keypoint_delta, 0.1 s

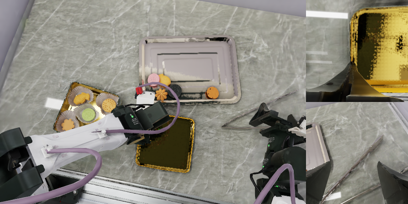R 358 650 126, 37 18 91, 92 9 -39, 83. L -50 748 67, 3 98 17, 99 0 -14, 2. Camera 767, -1 97 24, 100 1 0

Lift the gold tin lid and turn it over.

R506480494516504488452499524 L498477494499497511508497510
